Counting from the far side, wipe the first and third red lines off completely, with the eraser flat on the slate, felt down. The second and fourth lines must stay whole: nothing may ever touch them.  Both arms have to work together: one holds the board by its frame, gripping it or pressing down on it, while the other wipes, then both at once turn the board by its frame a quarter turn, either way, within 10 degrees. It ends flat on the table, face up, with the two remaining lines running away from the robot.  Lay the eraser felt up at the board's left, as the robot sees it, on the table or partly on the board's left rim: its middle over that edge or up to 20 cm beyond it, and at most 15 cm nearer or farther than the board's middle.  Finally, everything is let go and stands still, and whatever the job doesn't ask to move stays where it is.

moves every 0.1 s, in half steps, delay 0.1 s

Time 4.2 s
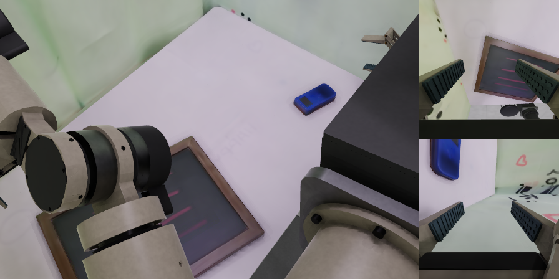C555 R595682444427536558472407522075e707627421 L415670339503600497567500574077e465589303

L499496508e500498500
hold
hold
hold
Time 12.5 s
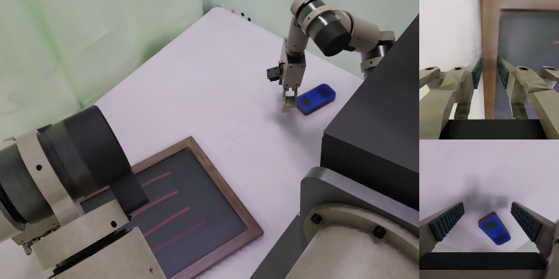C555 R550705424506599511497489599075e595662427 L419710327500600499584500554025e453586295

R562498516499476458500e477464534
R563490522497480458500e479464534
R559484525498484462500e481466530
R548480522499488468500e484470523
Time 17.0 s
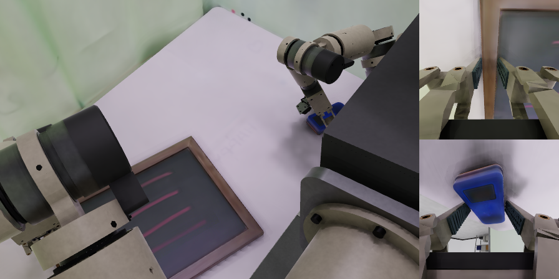C555 R578713414548587514473500596059e595661429 L419710327500600499584500554025e453586295

hold
R500500500500500500518
R500500500500500500518
R500500500500500500516
R500500500500500500506
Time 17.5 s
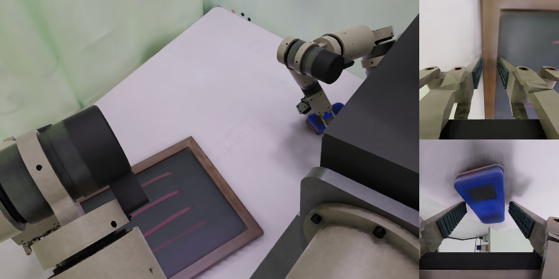C555 R578713414548587514473500596072e595661429 L419710327500600499584500554025e453586295

hold
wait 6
R500500498501490494500e488496492
R499502496507472481500e465486471
R496498499511462472500e450478456
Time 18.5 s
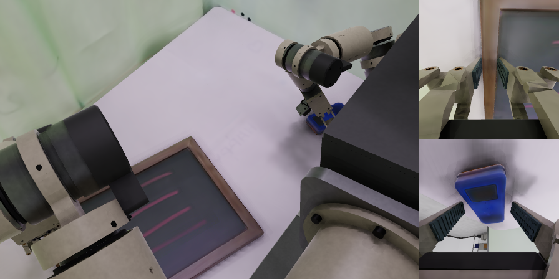C555 R579713414551584518467500594075e593660427 L419710327500600499584500554025e453586295

R492494501510470478500e461480462
R496496501505488491500e483492483
hold
hold
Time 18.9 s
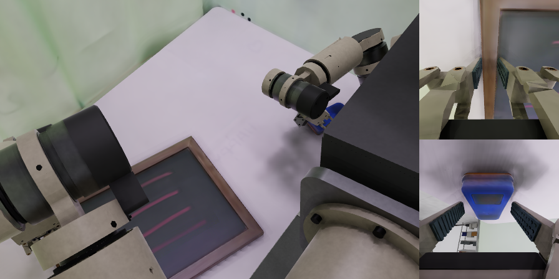C555 R578712414557576531452500588075e587657421 L419710327500600499584500554025e453586295

hold
hold
R500500500500500500460
R500500500500500500460
R500500500500500500460
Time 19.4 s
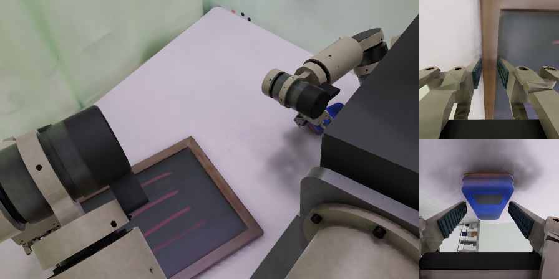C555 R578712414557576531452500588062e587657421 L419710327500600499584500554025e453586295

R500500500500500502460
R500500500500500500460
R500500500500500500460
hold
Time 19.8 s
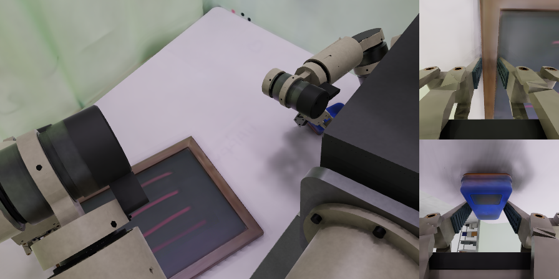C555 R578712414557576531452500588055e587657421 L419710327500600499584500554025e453586295

hold
hold
hold
R498488500e493492507
R498460498e481474521
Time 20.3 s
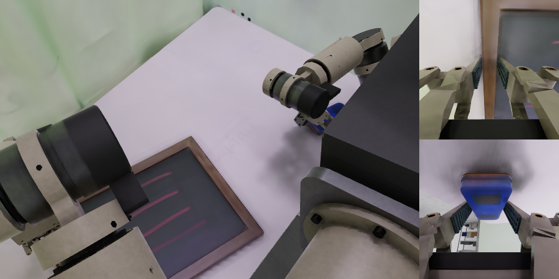C555 R578712414556577531452500588055e587656422 L419710327500600499584500554025e453586295

R498442500e475460533
R499452504e480468526
R501478504e492486512
R500496502
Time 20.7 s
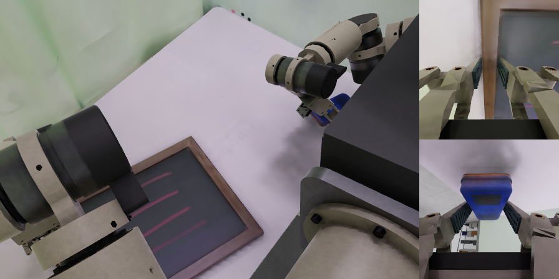C555 R578703414556577531452500588055e583651426 L419710327500600499584500554025e453586295

hold
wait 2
L508500509
L517498515
L519500519
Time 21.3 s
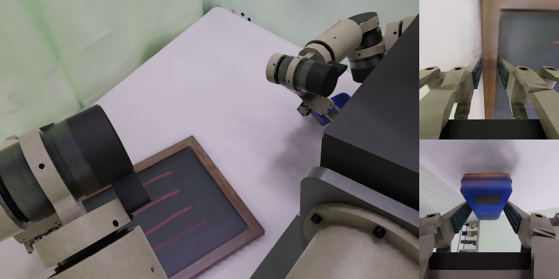C555 R578702414556577531452500588055e583650426 L420710328500600499584500554025e454586296

L518500521
L520500521
L520500521
L519500519e500502500
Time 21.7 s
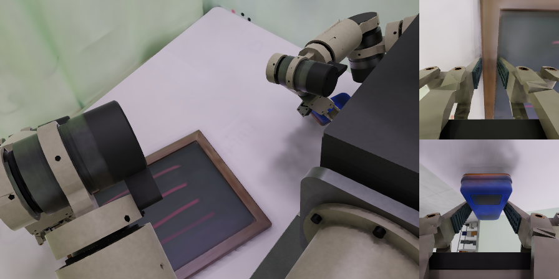C555 R578702414556577531452500588055e583650426 L424710332500600499584500554025e457586298

L519500519e496502499
L515500516
L515500516
L517500519
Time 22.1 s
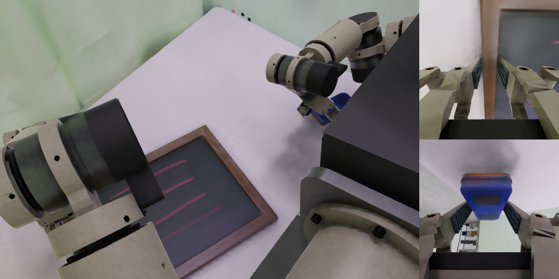C555 R578702414556577531452500588055e583650426 L428710336500600499584500554025e458587299

L518500521
L520500521
L520500521e496504499
L520500521e491506497
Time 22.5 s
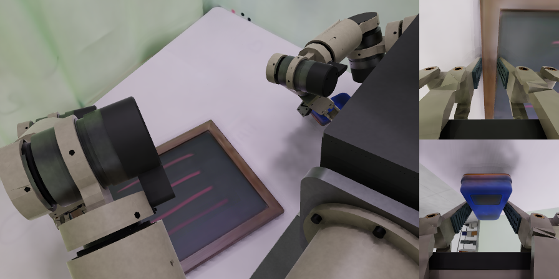C555 R578702414556577531452500588055e583650426 L432710340500600499584500554025e460588301

L515500516
L514500514
L517500517
L520500521
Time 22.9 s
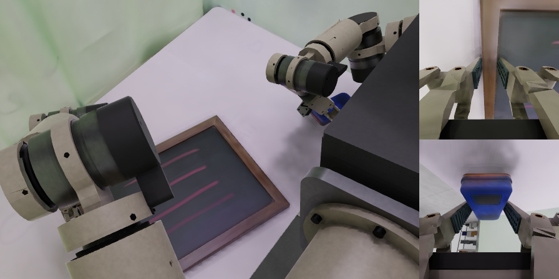C555 R578702414556577531452500588055e583650426 L435710344500600499584500554025e460589302

L520502521e496510501
L520502521e491512497
L522500521
L515500516
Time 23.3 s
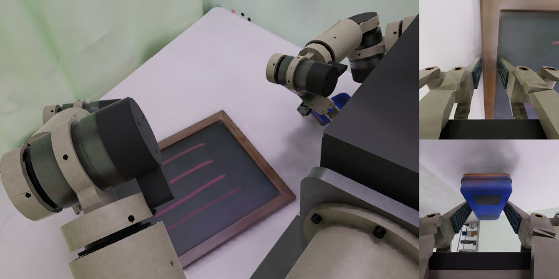C555 R578702414556577531452500588055e583650426 L439710348500600499584500554025e460590302

L515500516
L517500519
L519500519e494514499
L519502519e489516498
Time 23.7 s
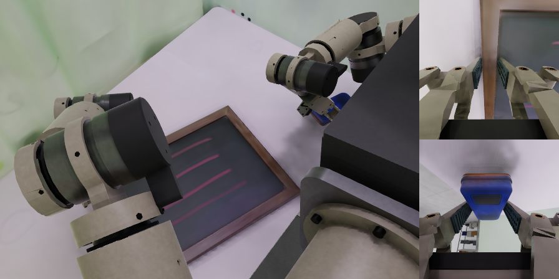C555 R578702414556577531452500588055e583650426 L443710352500600499584500554025e462592304

L519502519
L517500517
L515500516
L510500510
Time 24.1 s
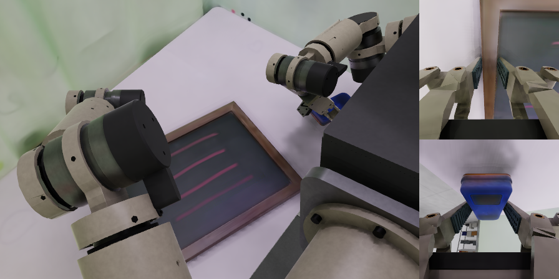C555 R578702414556577531452500588055e583650426 L446710356500600499584500554025e462595305

L510500509e487514494
L510502510e485518494
L512502512
L510500510
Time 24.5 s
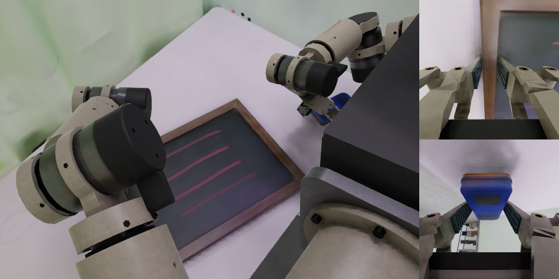C555 R578702414556577531452500588055e583650426 L449710358500600499584500554025e461598305

L510500509
L510502509e493516497
L508502509e489520496
L507502507
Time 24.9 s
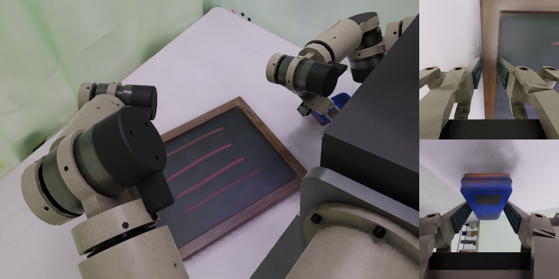C555 R578702414556577531452500588055e583650426 L450710360500600499584500554025e461600305

L507500505
L505500505
L505500505
L505500505e491516495
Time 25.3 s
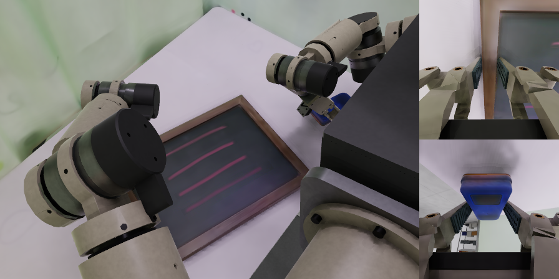C555 R578702414556577531452500588055e583650426 L452710361500600499584500554025e461601305

L505500505e489518494
L505502503
L503502504
L503500504
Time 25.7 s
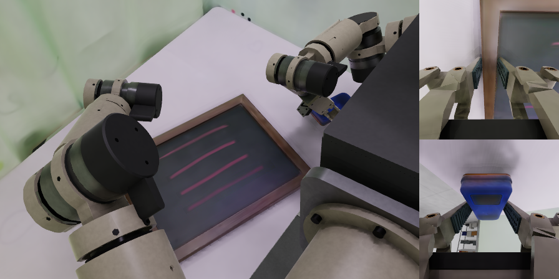C555 R578702414556577531452500588055e583650426 L452710362500600499584500554025e460604305

L505500503
L505500503e493514497
L505500503e493518495
L505502503
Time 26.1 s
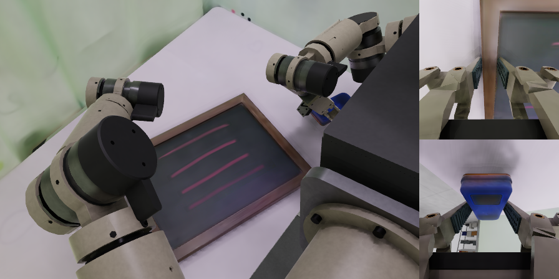C555 R578702414556577531452500588055e583650426 L453710363500600499584500554025e460605305

L503502504
L503500504
L503500504
hold
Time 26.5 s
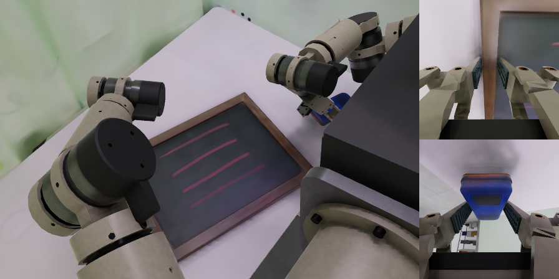C555 R578702414556577531452500588055e583650426 L454710364500600499584500554025e460607305

hold
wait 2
R498500498500504502490e500500500
R493502493501512506490e502502500
R484502487502522514490e504504501
